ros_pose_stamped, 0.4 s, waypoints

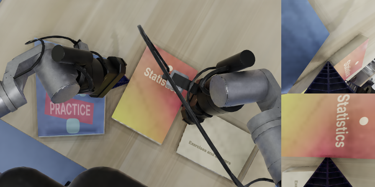R 366 -23 22, -17 37 -92, 99 3 -17, 0. L 354 141 19, 38 -37 -85, 83 -28 49, 0. Camera 159 -9 1161, 16 9 -98, 49 -87 0
right_pose: {position: {x: 0.3659, y: -0.0230, z: 0.0224}, orientation: {x: -0.693, y: -0.691, z: -0.072, w: 0.192}}
right_gripper: {position: 0.0000}
left_pose: {position: {x: 0.3537, y: 0.1407, z: 0.0194}, orientation: {x: 0.797, y: 0.538, z: 0.056, w: 0.269}}
left_gripper: {position: 0.0000}

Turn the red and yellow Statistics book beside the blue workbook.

right_pose: {position: {x: 0.3656, y: -0.0322, z: 0.0477}, orientation: {x: -0.693, y: -0.687, z: -0.079, w: 0.204}}
left_pose: {position: {x: 0.3566, y: 0.1517, z: 0.0467}, orientation: {x: 0.795, y: 0.538, z: 0.054, w: 0.276}}
